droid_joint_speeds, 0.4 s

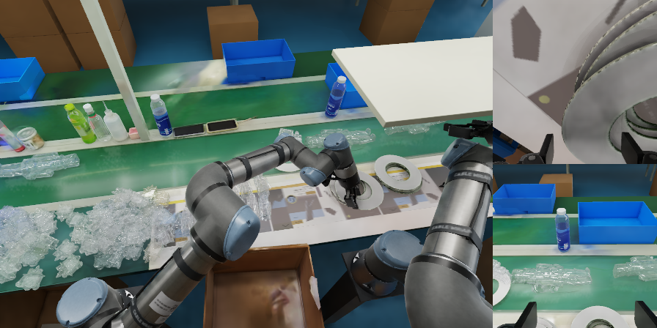R joints -136 -51 -130 -42 128 -30, 260 -660 429, 84 0 -54, 0 -100 1, 88. L joints -148 -152 -46 -59 63 -119, 259 -470 55, -27 -42 -87, 84 -54 0, 65. Camera -221 47 960, 63 -10 -77, -16 -99 0

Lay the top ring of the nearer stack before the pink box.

[0.00, 0.00, 0.00, 0.00, 0.00, 0.00, 0.00, -0.01, -0.02, 0.01, 0.01, 0.00, -0.01, 0.25]
